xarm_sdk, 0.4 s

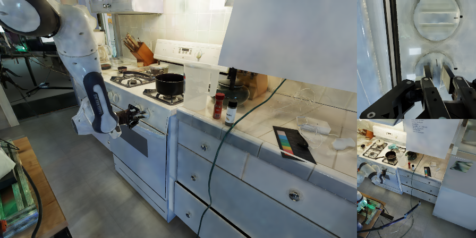R 613 -25 120, 98 1 -19, 19 -1 98, 22. Camera 128 -758 565, 64 60 -48, 70 -72 2
arm.set_servo_cartesian([612.7, -25.4, 120.4, 101.1, -0.6, 90.7])
arm.set_gripper_position(214)

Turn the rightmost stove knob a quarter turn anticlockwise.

arm.set_servo_cartesian([611.6, -28.4, 119.8, 100.7, -0.9, 90.5])
arm.set_gripper_position(389)
